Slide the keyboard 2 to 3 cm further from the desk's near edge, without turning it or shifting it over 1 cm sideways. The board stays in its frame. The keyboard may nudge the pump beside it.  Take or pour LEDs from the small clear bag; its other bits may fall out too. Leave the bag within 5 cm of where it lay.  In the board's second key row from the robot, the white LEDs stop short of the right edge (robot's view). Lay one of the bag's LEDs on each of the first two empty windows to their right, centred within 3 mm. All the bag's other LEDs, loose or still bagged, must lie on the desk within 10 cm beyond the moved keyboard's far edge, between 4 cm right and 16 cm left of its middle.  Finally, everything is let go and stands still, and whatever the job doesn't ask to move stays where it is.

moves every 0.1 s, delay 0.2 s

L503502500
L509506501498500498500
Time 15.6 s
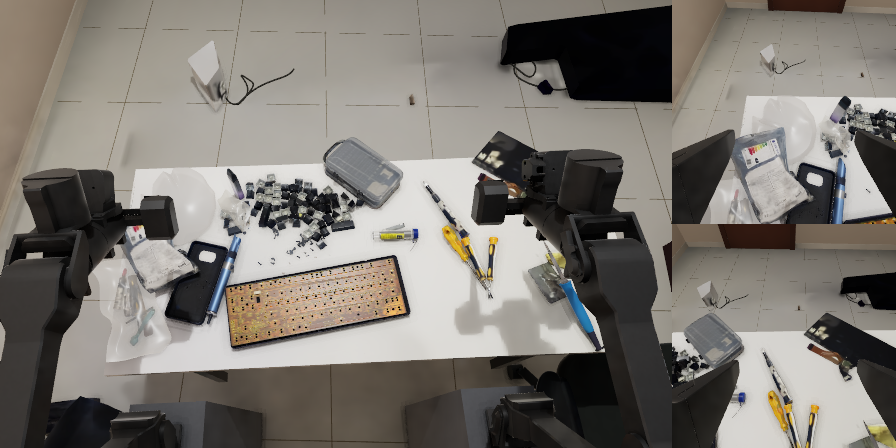C566 R575654339496563577600501504087 L421658334494565576600502506086

L520513503495501495500
L530519502493501492500
L538526500491501491500
L546532497489500491500
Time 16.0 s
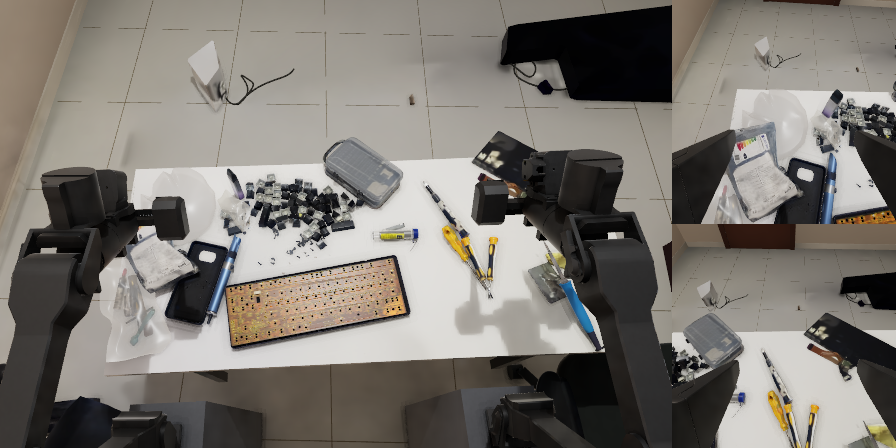C566 R575654339496563577600501504087 L430664334500571571600495504086

L552536493486500491500
L556538487485500492500
L558541480484499494500
L558542473484498496500
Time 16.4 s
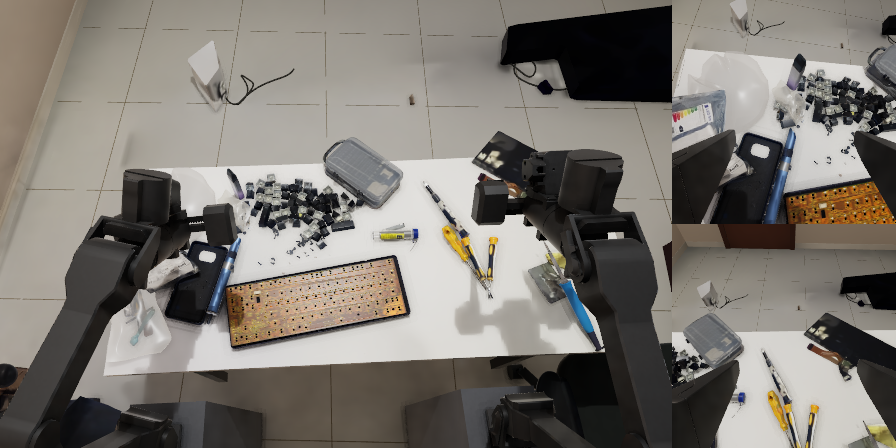C566 R575654339496563577600501504087 L449676332509581558599486505086

L556542467484498498500
L552540461486498500500
L547538457487497503500
L540536455489497505500
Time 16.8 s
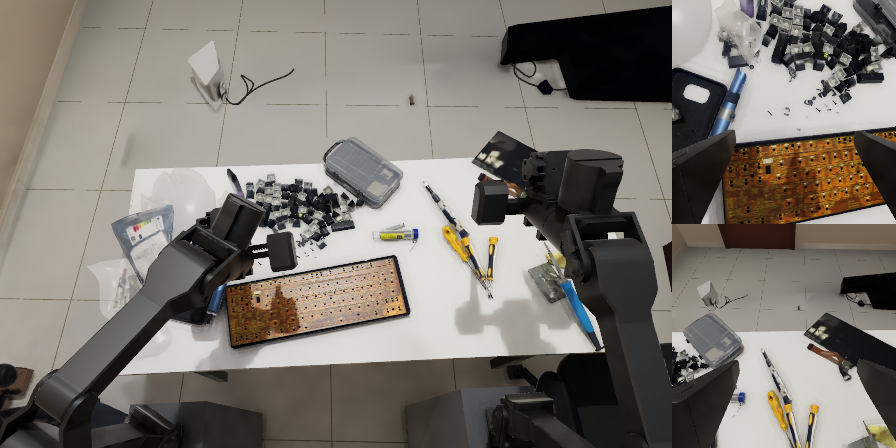C566 R575654339496563577600501504087 L471692319510591540598485511086

L533533454491497505500
L526530456493497506500
L520525460495498506500
L514521465497498506500
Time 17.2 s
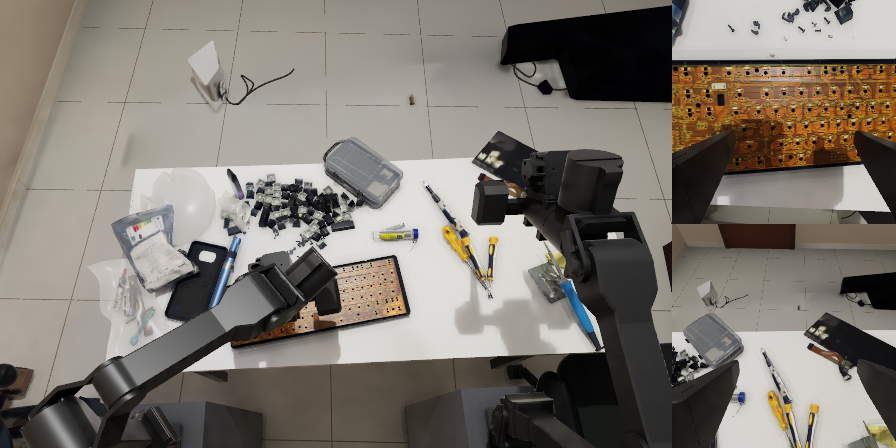C566 R575654339496563577600501504087 L485706301501596529599494516086

L510516472498498505500
L506511479499499504500
L503507488
L501503496
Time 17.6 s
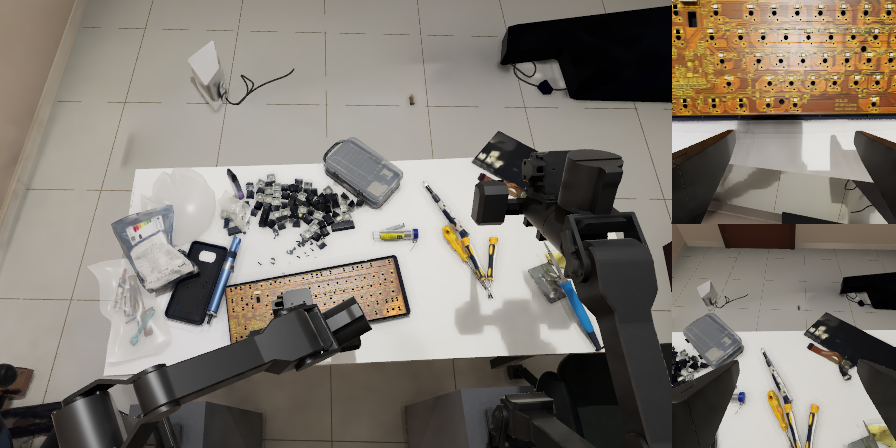C566 R575654339496563577600501504087 L490712289494596525598502518086

hold
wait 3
L501505502
L502511504
L502514505500499500500
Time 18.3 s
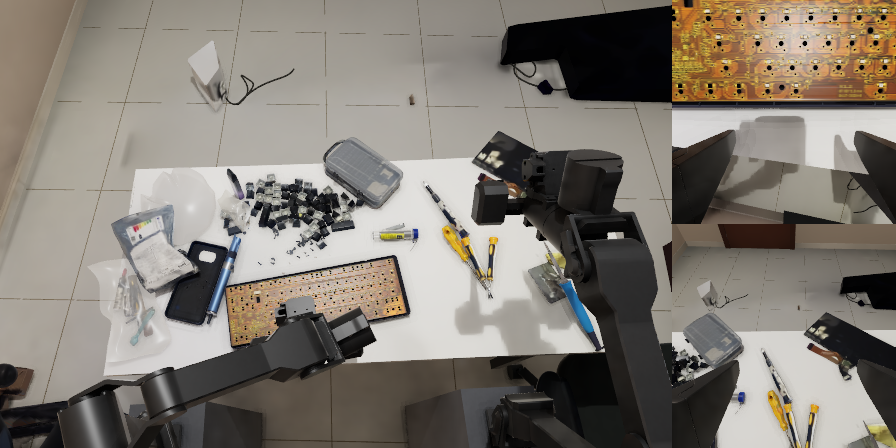C566 R575654339496563577600501504087 L490714288493596526598502518086

L502514505
L501511504
L500508502
L499504504
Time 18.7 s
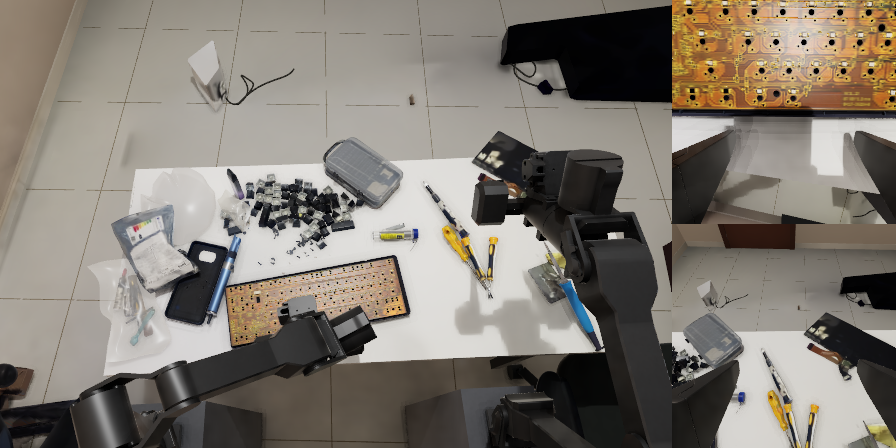C566 R575654339496563577600501504087 L491719290493596526598502519086

L499503505
L499501508
L500500509
L501498510
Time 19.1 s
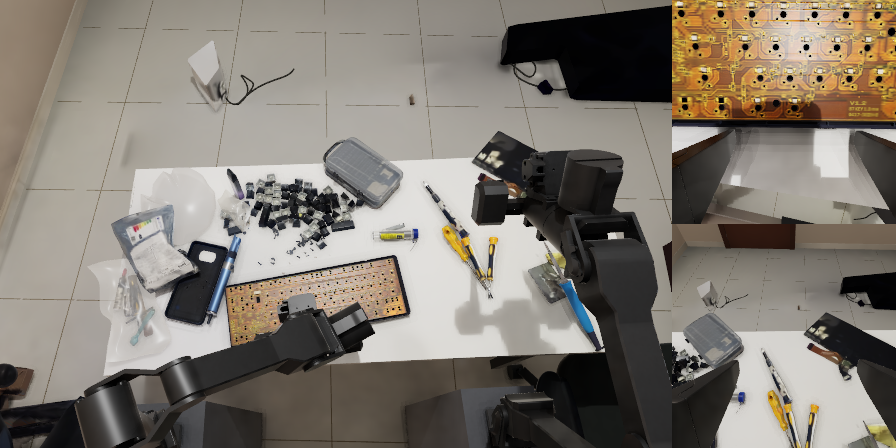C566 R575654339496563577600501504087 L490721291493596525598503519086

L501499510
L501500510
L501500509
L500500507
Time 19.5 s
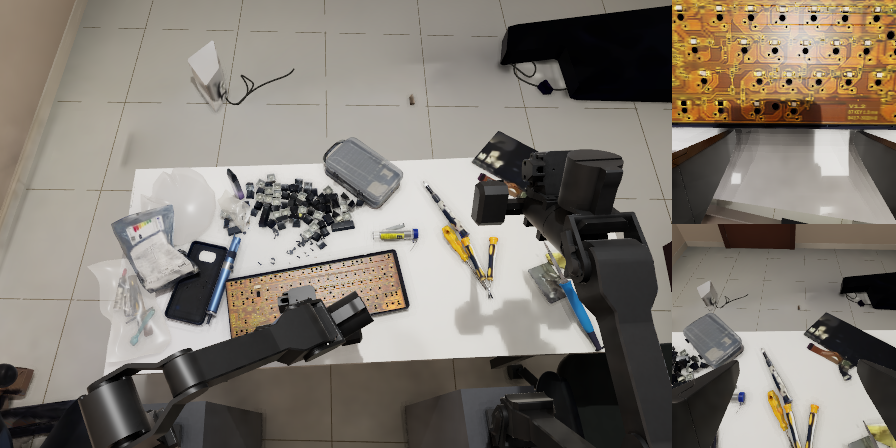C566 R575654339496563577600501504087 L490721295493596525598503519086

L501499505
L500500503
L501499502
L500496499
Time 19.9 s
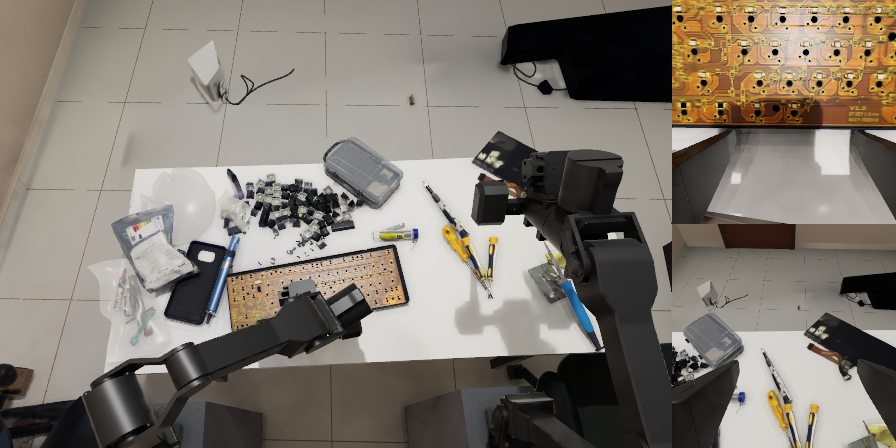C566 R575654339496563577600501504087 L490721297493596525598502519086

L500494497
L500472497501499500473
L500451499501499500473
L500463500500500499486
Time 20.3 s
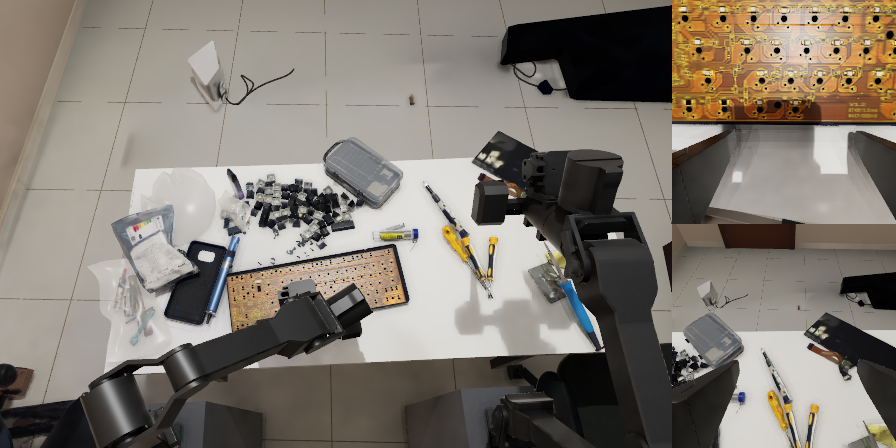C566 R575654339496563577600501504087 L491714297493596526598502519062

L499488500500500500508
hold
hold
hold
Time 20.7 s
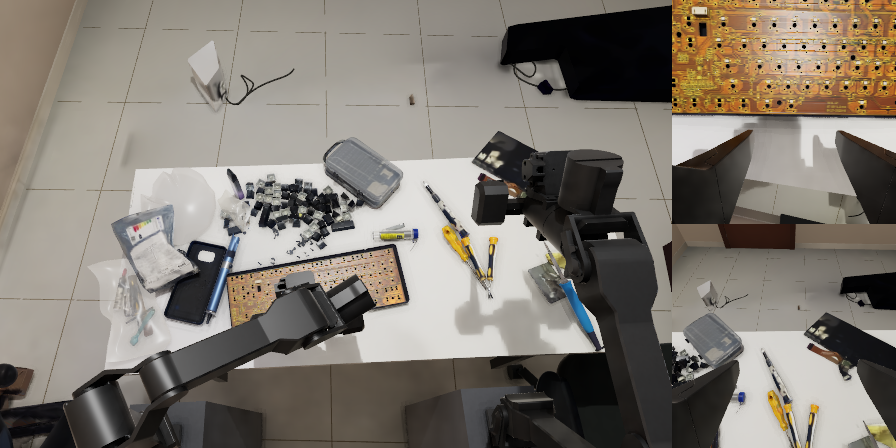C566 R575654339496563577600501504087 L491707297493596526598502519058

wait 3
L499500507
L495501526502496500500
L488501551506492500500
L476502573508489500500
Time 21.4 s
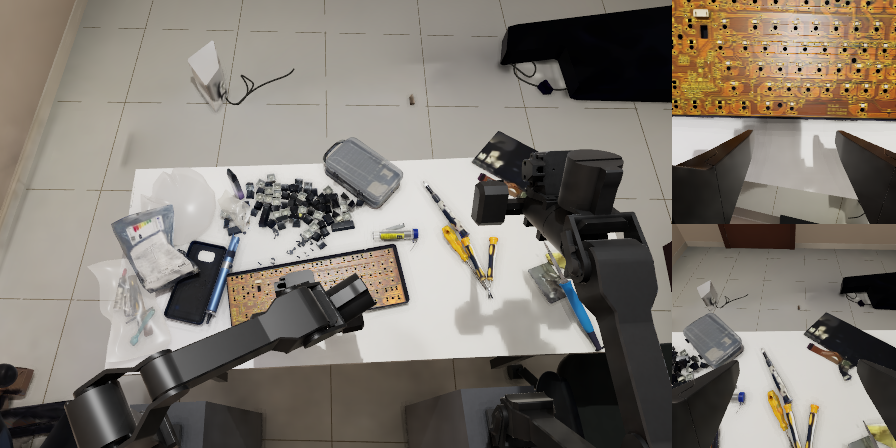C566 R575654339496563577600501504087 L490708300492596526598502521058

L462503585509487502500
L449504588509486503500
L439504582509486504500
L437503570508487505500
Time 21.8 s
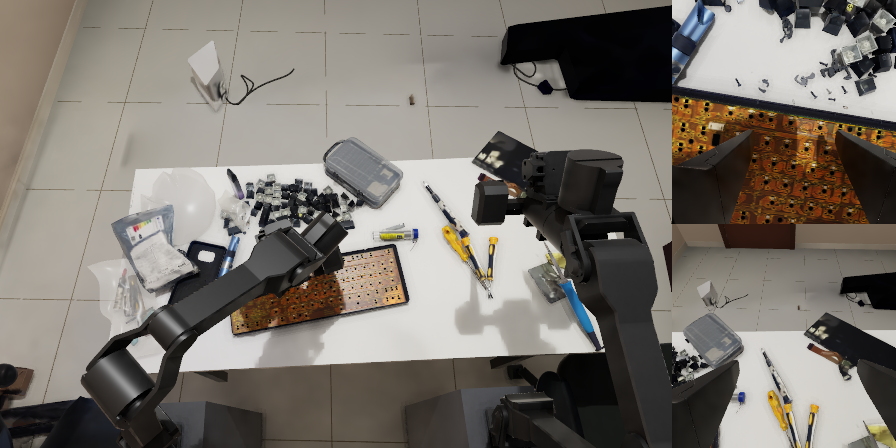C566 R575654339496563577600501504087 L476709332485592535592501539058

L445503552506489505500
L463502531504493503500
L485501512501498501500
L498500502
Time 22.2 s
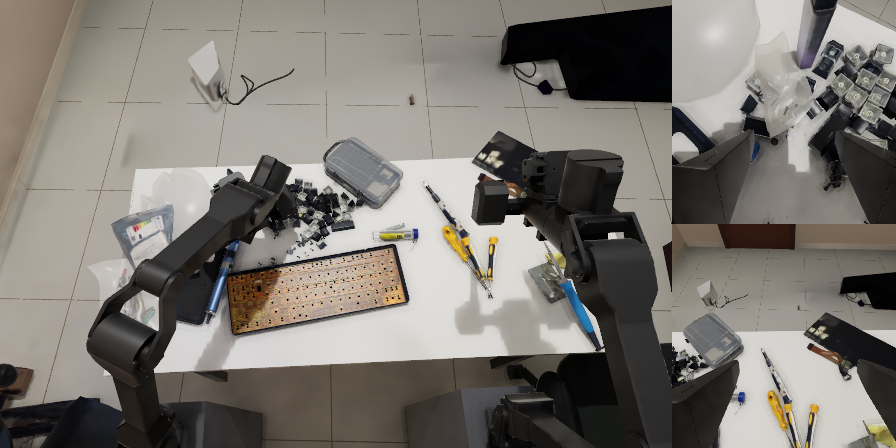C566 R575654339496563577600501504087 L454711354474588540585502552058

hold
hold
hold
L499505503
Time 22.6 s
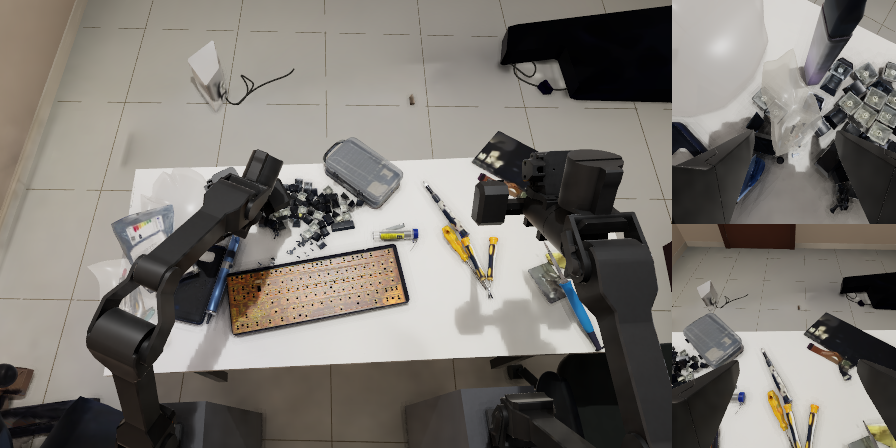C566 R575654339496563577600501504087 L454711355474588539585502552058

L497510506
L496512508
L496512507
L497510505
L498509504
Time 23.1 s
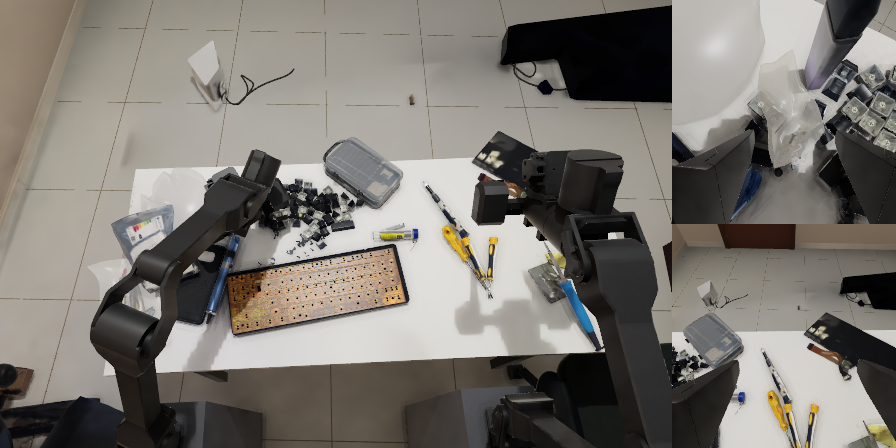C566 R575654339496563577600501504087 L452716357474588540585502552058

L499507503
L499506503
L499503501
hold
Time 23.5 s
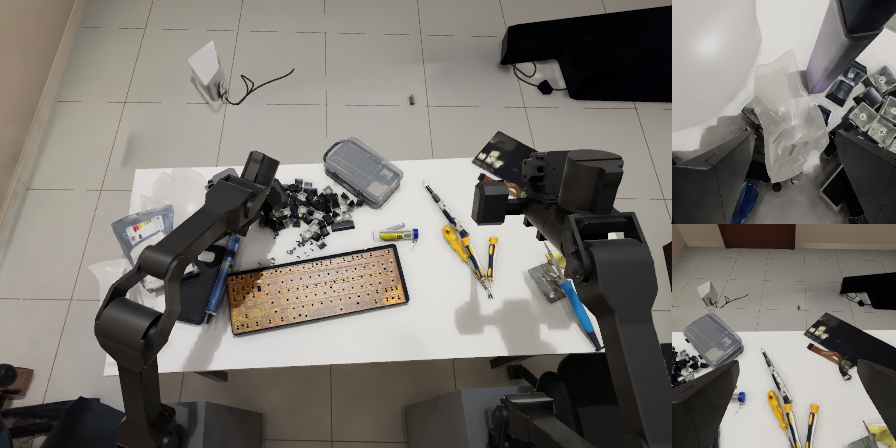C566 R575654339496563577600501504087 L452718358474588540585502552058

L500500500500500500495
L500501500500500500495
L500502499500500500494
L500501499500500500494
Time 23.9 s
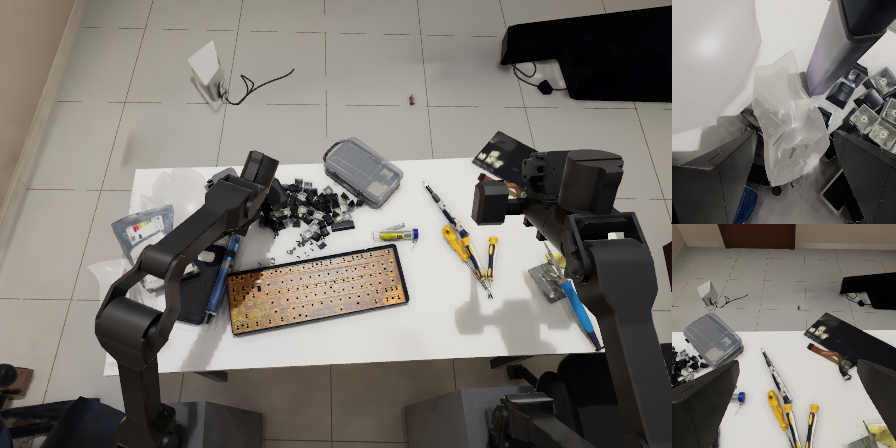C566 R575654339496563577600501504087 L452718359474588540585502552052

L500499500500500500495
L500499500500500500494
L501499501501500500495
L500500500500500500495
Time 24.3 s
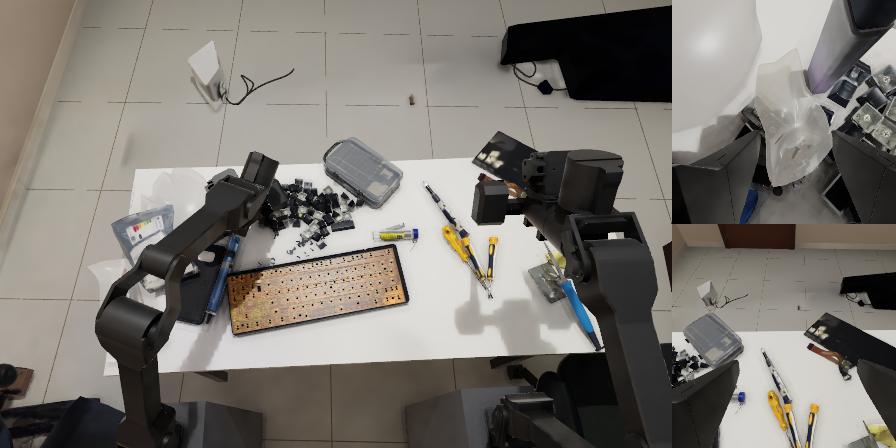C566 R575654339496563577600501504087 L452719358474588539585502552049

L499496500500500500507
L500493500
L501485498
L502479495
